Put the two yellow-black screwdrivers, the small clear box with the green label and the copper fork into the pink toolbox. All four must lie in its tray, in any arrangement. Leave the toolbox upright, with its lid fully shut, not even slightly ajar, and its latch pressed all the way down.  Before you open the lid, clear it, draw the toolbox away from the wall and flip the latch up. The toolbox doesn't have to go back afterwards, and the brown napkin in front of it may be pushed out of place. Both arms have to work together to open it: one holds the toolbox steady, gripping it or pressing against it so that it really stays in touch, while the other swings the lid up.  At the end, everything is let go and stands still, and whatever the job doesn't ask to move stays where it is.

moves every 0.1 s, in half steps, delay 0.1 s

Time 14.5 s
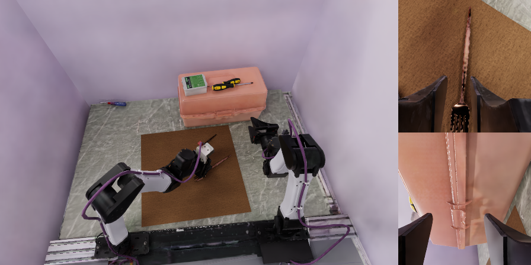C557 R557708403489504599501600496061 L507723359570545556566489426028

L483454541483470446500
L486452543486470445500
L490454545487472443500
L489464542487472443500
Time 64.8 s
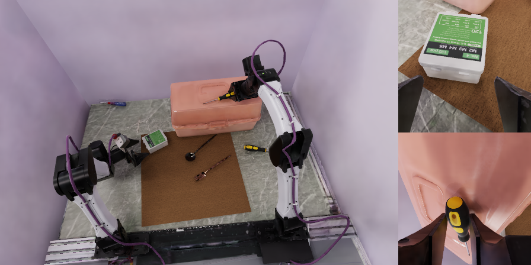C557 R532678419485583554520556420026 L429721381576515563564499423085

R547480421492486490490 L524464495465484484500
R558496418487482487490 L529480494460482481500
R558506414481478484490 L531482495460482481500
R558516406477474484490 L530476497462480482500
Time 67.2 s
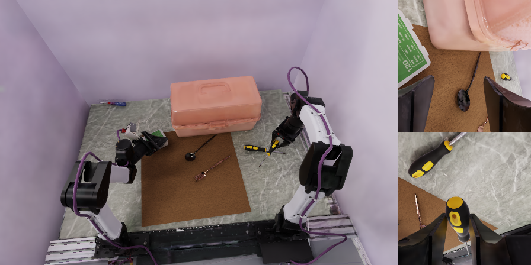C557 R578705370494599509570511429026 L454711383549521585558420486058

R544570468484482488490 L534472520505476464495
R540574472483486490490 L537474520505472461492
R533580476485486491490 L538472522505470456493
R527586479485488494490 L547472523504466451488
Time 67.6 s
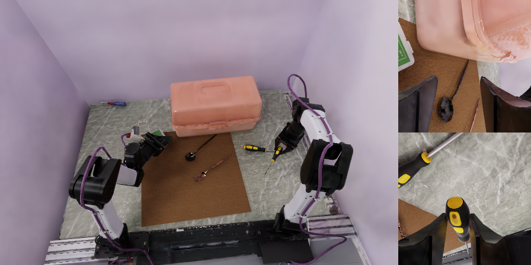C557 R583713368497600506574506433026 L460712385542517589546412494049

R522588478485490494490 L551474521503466448493
R519566483487494495490 L531468518504470458495
R515556486490494494490 L523460523508470458493
R514548485491496495490 L520456526510472459493
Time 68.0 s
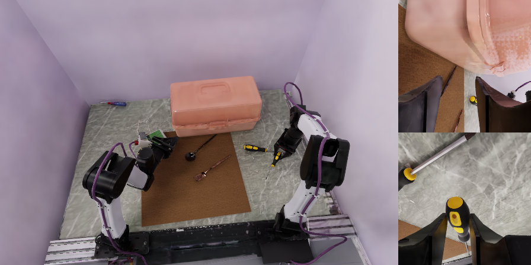C557 R585723367498600504576504435026 L468714385534515593531405504039

R511550481490496497490 L524462526509474461495
R511544478488496497490 L523464523509480468500
R511538478488496497490 L524458522512482472493
R511534478488496497490 L520456521512484472493
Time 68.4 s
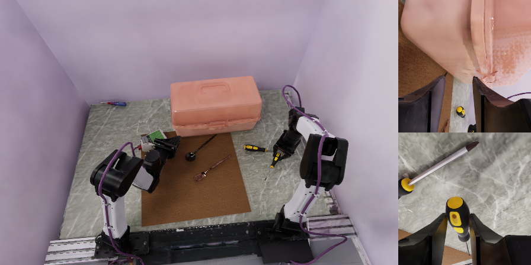C557 R585727367499600505576504436026 L470714386525513596519402508033

R510532476486498496490 L523460520511484474494
R508534475485498498490 L526464518509486473500
R509534473485498498490 L526466518509486473500
R507534472485498498490 L523468516510486476500
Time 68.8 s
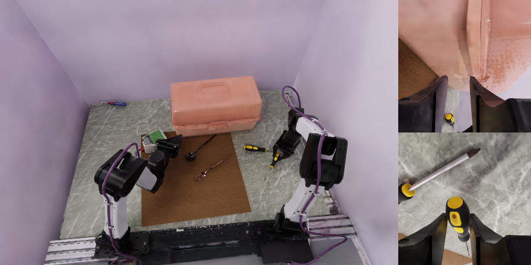C557 R585728368499600506577504436026 L473713387520511597510401509027

R507530472485498498490 L517470515510490480500
R509526473485498498490 L513468513509492485500
R507524472485498498490 L509466512510496487500
R507522472485498498490 L512466512512498488500
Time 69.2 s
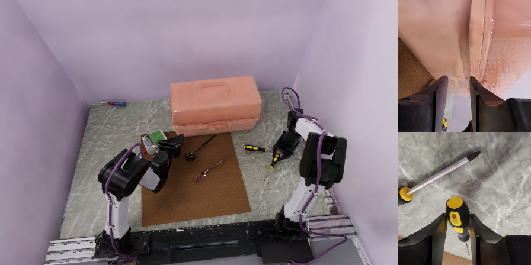C557 R585730368499600506577504436026 L474713388516511598505401510027

R507522472485498498490 L513468510511498490500
R508522470485498498490 L514468511512500491500
R507520472485498498490 L513472510511500493500
R504512477489498498490 L509482505508500495500
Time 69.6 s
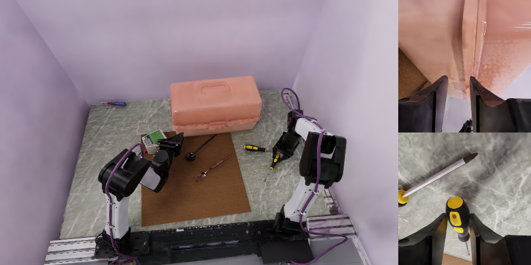C557 R586732367500600504577503436026 L474711389515508599502400508027

R503502488494498499490 L504494500
R500498493
R499496495
R498498496
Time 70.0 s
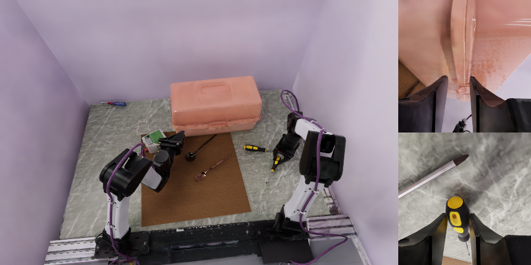C557 R586733366501600501577500436026 L475709389515505599500400505027

R498496496
hold
hold
hold
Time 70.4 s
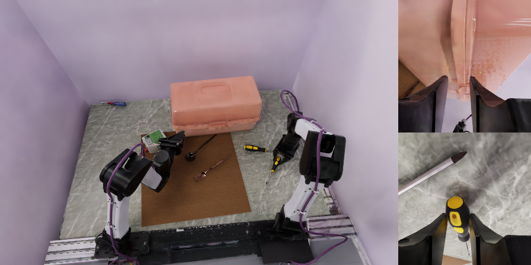C557 R586733365501600500577499437026 L475709389515505599500400505027

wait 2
R499498502502500501517
R499498502502500501517
R499498502502500501516
hold
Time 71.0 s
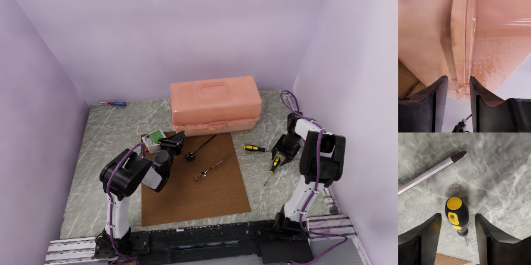C557 R586733365501600500577499437041 L475709389515505599500400505027

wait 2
R500498504
R498464503
R495430504503498499500
R476412513516492496500
R457404530533488492500
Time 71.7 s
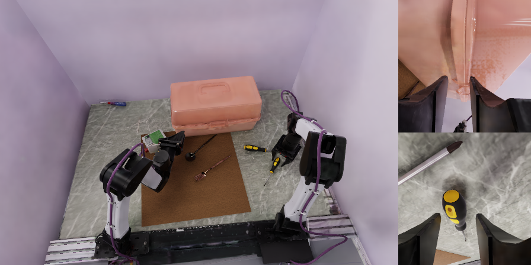C557 R586730363500600498577499437042 L475709389515505599500400505027

R437424539545482487500
R424448538548480486500
R424474534546484485500
R431484542549488485500
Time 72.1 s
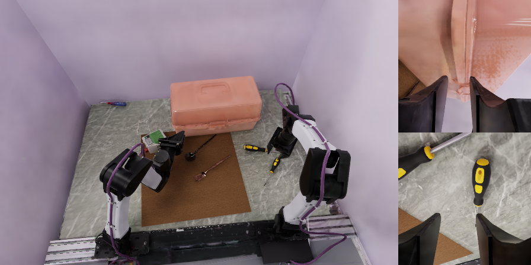C557 R577718365503598517584507447042 L475709389515505599500400505027

R432478555556488484500
R432470564560488485500
R431464569562490486500
R430462570564490487500
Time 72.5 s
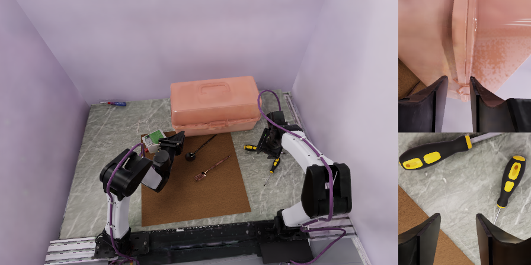C557 R565716366506593537591510459042 L475709389515505599500400505027

R430462570564490487500
R429462569565490488500
R428458571567490489500
R427454573566492490500
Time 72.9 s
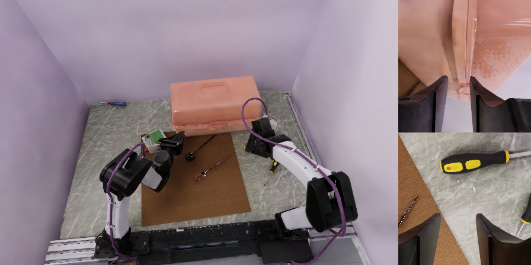C557 R554714370506581558595512473042 L475709389515505599500400505027

R426452574568490491506
R423448575570490493506
R423452575571488491510
R419452573569488490506
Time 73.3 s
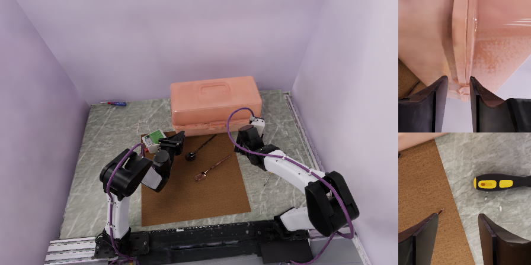C557 R543712375504565576598512485048 L475709389515505599500400505027

R417458576569486490512
R417460574568486491508
R421460570565486492514
R427454564562488497509
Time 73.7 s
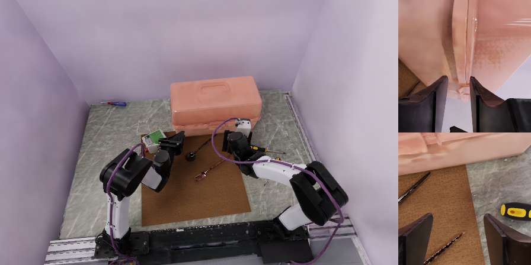C557 R532713382499545589600507498062 L475709389515505599500400505027

R436450557557490499507
R456448543546496504500
R461452535539496505509
R465458528535496504509
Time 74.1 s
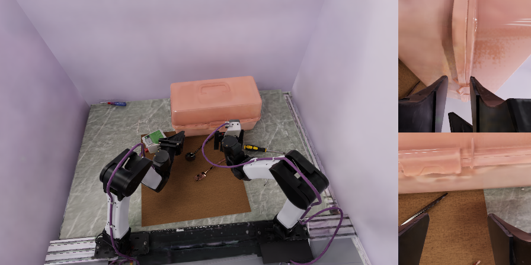C557 R525712388494528596600502506070 L475709389515505599500400505027

R464468525530496504507
R464476521527496502500
R465476519526496504500
R465470519526496504500
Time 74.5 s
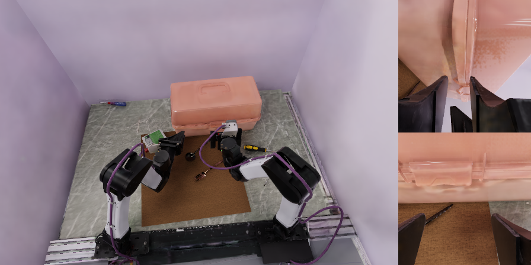C557 R522711390491520598600499509078 L475709389515505599500400505027

R465470519526496506500
R468470518524496507500
R472468516521498508500
R476466513518498509500
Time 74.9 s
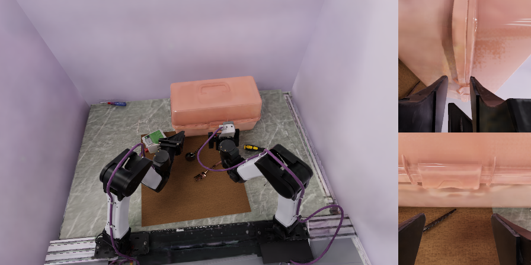C557 R520712392490515598599497511078 L475709389515505599500400505027

R477466512515500509500
R477470512514500511500
R478472510513500510500
R479474511511500509500
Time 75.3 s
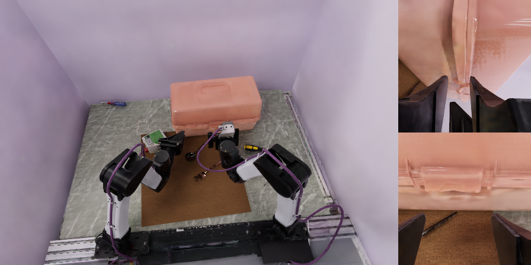C557 R519711392489513599599497511078 L475709389515505599500400505027

R487474511509500508500
R493478508508500507500
R498490503
hold
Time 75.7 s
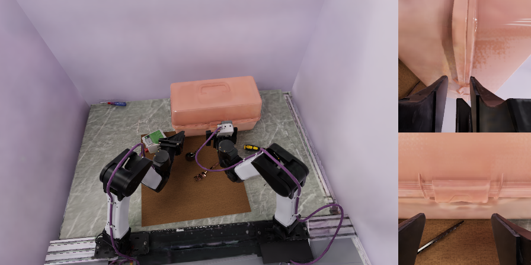C557 R517707393489507599599500511078 L475709389515505599500400505027

R502504501
R503506499
R503506499
R503506499
R503506499
R503504499
R503506499
R501504498
R501504498
R500504512503500499500
R501504522505500499500
R499502530507500500500
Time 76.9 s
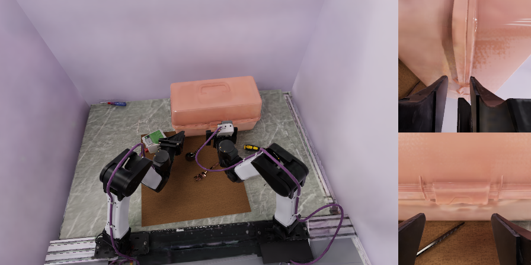C557 R517708393489507599599500511078 L475709389515505599500400505027

R499490532511500502500
R498476531516500505500
R496472530516498505500
R495474527516498505500
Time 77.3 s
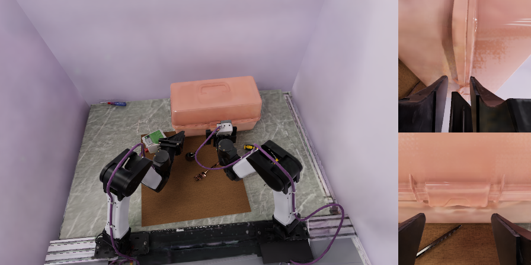C557 R517710397490506599599498510078 L475709389515505599500400505027

R495476527513498505500
R496476523513498505500
R496476519511498504500
R496478511510498503500
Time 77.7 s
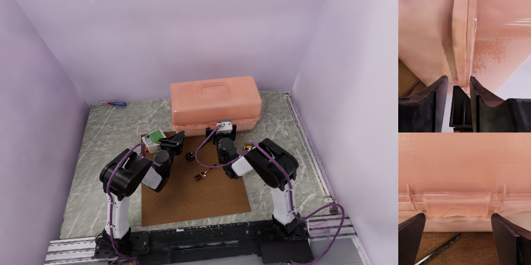C557 R517710400490503599599498510078 L475709389515505599501400505027

R498480508507498504500
R498480508507498504500
R498482508507498504500
R498484508507498504500
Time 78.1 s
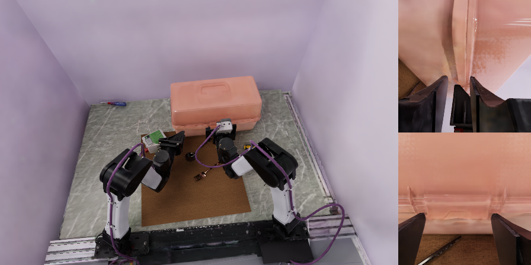C557 R517709400489501599599498511078 L475709389515505599501400505027

R499488506
R498492503
R498492503
R498492503
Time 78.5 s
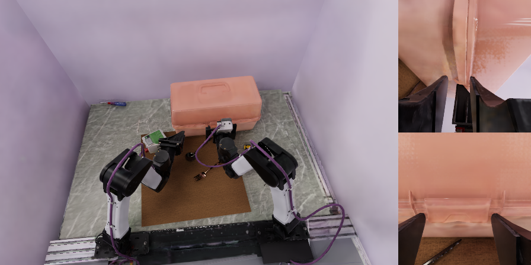C557 R517708400489500599599499511078 L475709389515505599501400505027

R498492503
R499494502
R497494501
R497494501
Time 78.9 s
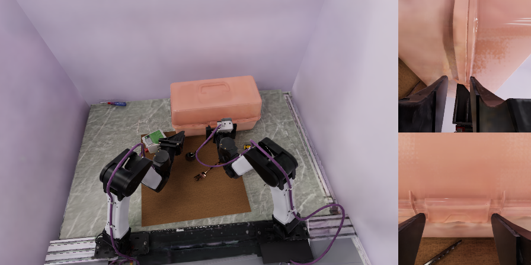C557 R517708401489499599599499511078 L475709389515505599501400505027

R497496501
hold
hold
hold
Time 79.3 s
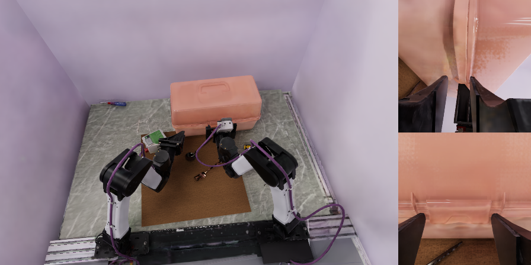C557 R516707401488498599599500512078 L475709389515505599501400505027

R500500500500502500472
R501500498498502499472
R501502498498500499479
R499502497498500499483
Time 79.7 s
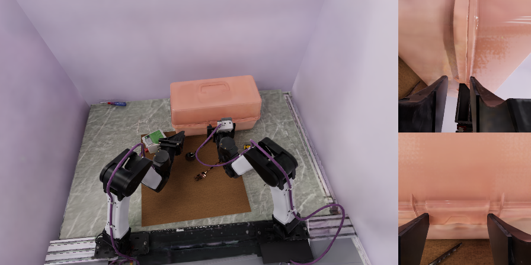C557 R517707401489498599599500511067 L475709389515505599501400505027

R499502497498500499483
R499502497498500499483
R502522492485500498490
R503542488470500496490
R505540484456500495490
R506538482444500492490
R505536480437500493490
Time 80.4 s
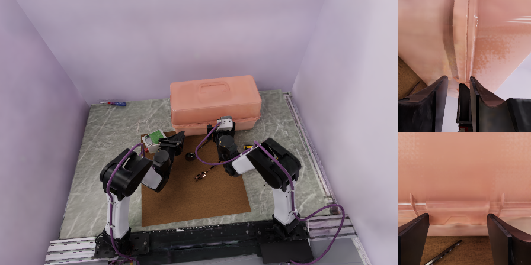C557 R516707401489505599599500511067 L475709389515505599501400505027

R506534478435500492490
R508532475435500492490
R511532474435500492490
R512530472435498492490
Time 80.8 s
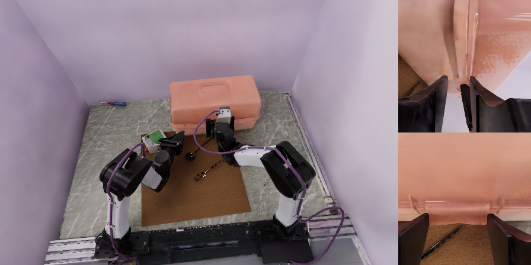C557 R516706401490529595599499511067 L475709389515505599501400505027

R512528468435498492490
R513526466435498492490
R515524463435500492490
R511520469435500492490
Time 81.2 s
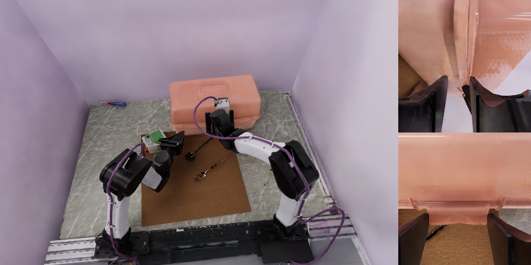C557 R516706401490552585599499512067 L475709389515505599501400505027

R507520476435500492490
R506518482450502494490
R502512489467502497490
R503510488482502499514
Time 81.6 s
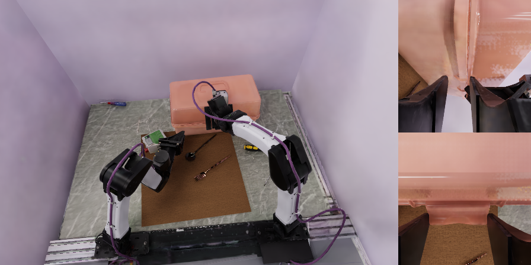C557 R516705401492571570599499512067 L475709389515505599501400505027

R503508488489502498512
R503508488493502500511
R508514486492502498500
R509518485490504497500
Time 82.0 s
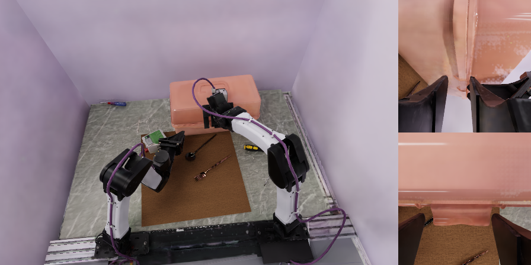C557 R515704401491573568599501513079 L475709389515505599501400505027

R511518486491504495500
R511516486507504497500
R509514489522504499500
R510512492534504502500
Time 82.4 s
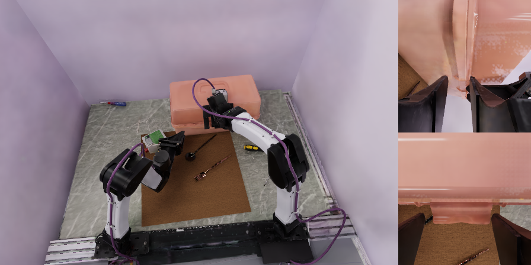C557 R516706400491574567599501513079 L475709389515505599501400505027

R507492500547504503500
R496464511560502508500
R493452519567502509500
R495452520568502508500
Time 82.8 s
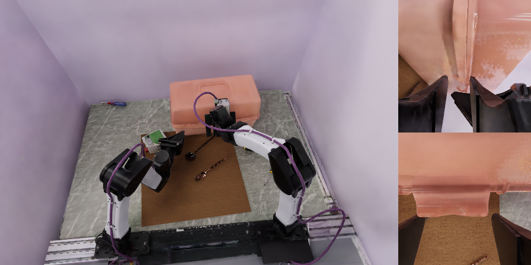C557 R518712397491564576599500512079 L475709389515505599501400505027

R497452521568502508500
R497454517568502508500
R498450515568502508500
R497446512568504508500
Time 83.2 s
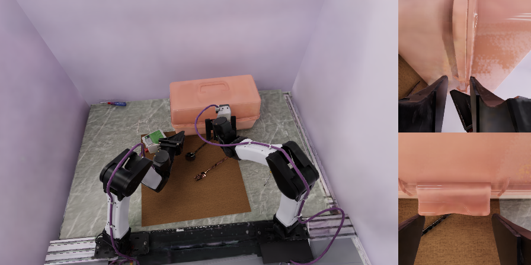C557 R517712398489544589599500512079 L475709389515505599501400505027

R498448511567504509500
R500462507565504508500
R504478500561504506500
R508480498546504504500
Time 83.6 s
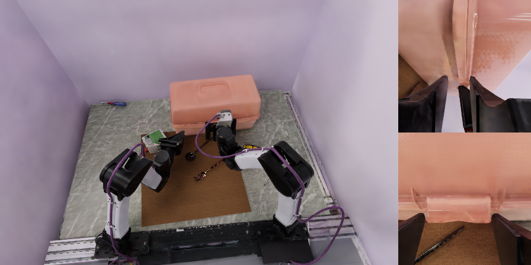C557 R516708400487518598599501513079 L475709389515505599501400505027

R508470495533504503500
R507462492524504503500
R506470490516504500500
R507486488510502499500
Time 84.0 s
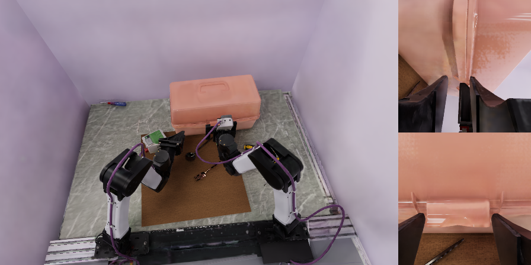C557 R516706401488503599599501512079 L475709389515505599501400505027

R507498488505502496500
R507502488
R505502491
R500502496
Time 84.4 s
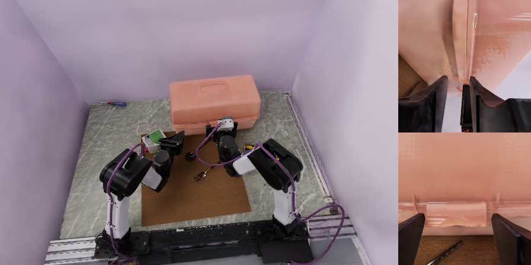C557 R517705400489500599599500511079 L475709389515505599501400505027

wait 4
R498500503
R493500508499498502500
R495500509
R493500508
R493498508
R493500508
R493500508
R493498508
R495498509
R496498507
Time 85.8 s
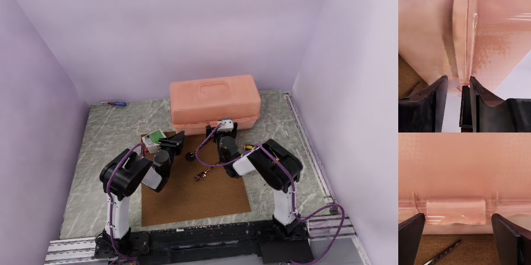C557 R517705400489500599599499511079 L475709389515505599501400505027

R496500507
R496502502
R497504501
R499506502
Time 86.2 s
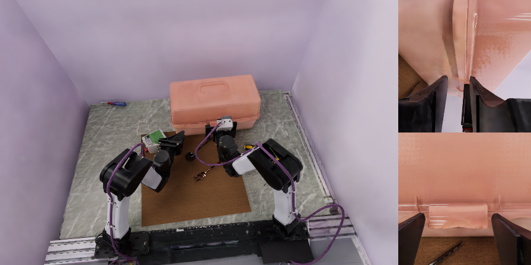C557 R516704400489500599599499511079 L475709389515505599501400505027

R500504500
hold
hold
R500502500500500500471
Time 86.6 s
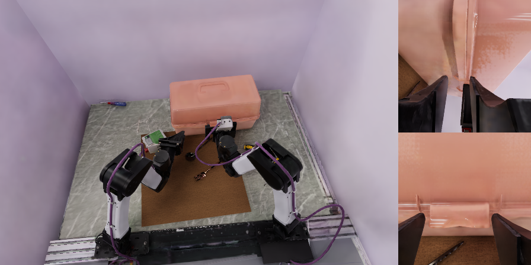C557 R516705400488500599599500512079 L475709389515505599501400505027

R500502500500500500471
R500500500500500500479
R500500500500498500483
R500500500500498500483
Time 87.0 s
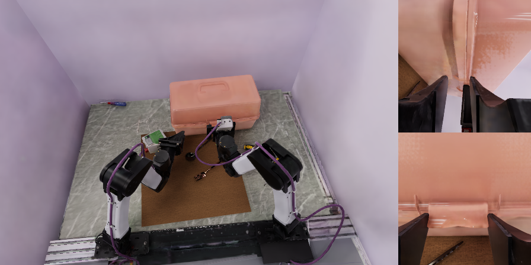C557 R516705400489500599599500511068 L475709389515505599501400505027

R498502499500498500483
R500520496485498498490
R502540489470498496490
R503536488455498494490
R504532486442498491490
R505530484435498492490
R506528482431498491490
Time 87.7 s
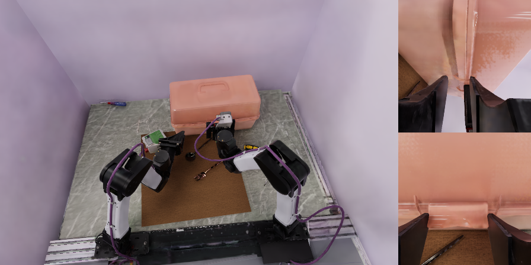C557 R516704401489514598599500511068 L475709389515505599501400505027

R507528481431498491490
R509526477431498491490
R512524472432496492490
R514522469432496492490
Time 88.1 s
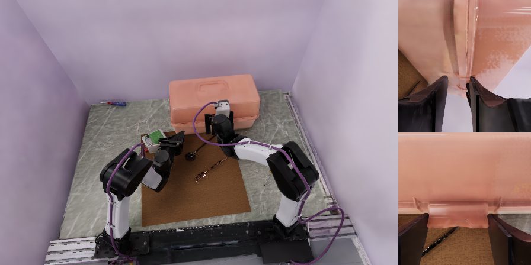C557 R515704402490539591599499511068 L475709389515505599501400505027

R510516476433496491490
R505510484433498491490
R502506489450500494490
R501500494468500495490
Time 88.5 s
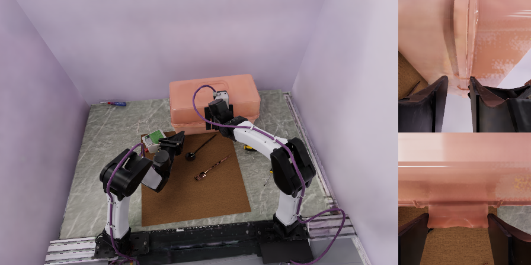C557 R516703402491564576599499512068 L475709389515505599501400505027

R503502490483500497514
R503502490491500499512
R503502490494500499511
R506500494
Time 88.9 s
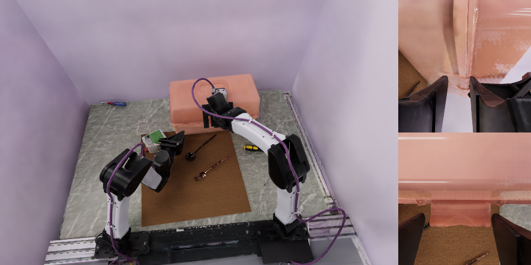C557 R515703402490571569599501513079 L475709389515505599501400505027

R508498498
R507496500
R508494502517502499500
R506492501532502501500
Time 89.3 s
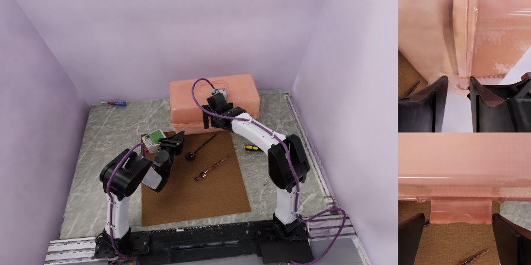C557 R515704401490572568599501513079 L475709389515505599501400505027

R508492502546502504500
R508476502558502504500
R495448513569500509500
R490432520576500510500
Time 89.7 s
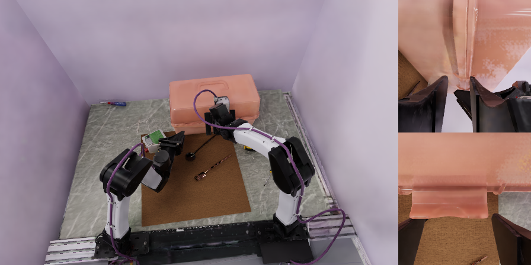C557 R517710398491565575599499512079 L475709389515505599501400505027

R492430521577502511500
R498434520576502510500
R500434516576504510500
R500432512576504513500
